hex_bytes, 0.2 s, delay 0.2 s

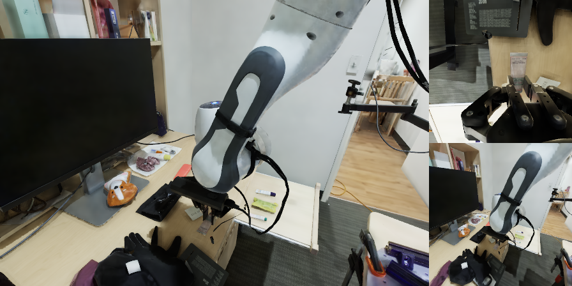R 10 490 463, 0 100 0, -90 0 44, 22. Camera 550, 2 46 89, 100 -5 0

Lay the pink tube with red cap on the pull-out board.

6A88158097FA80493AFFF
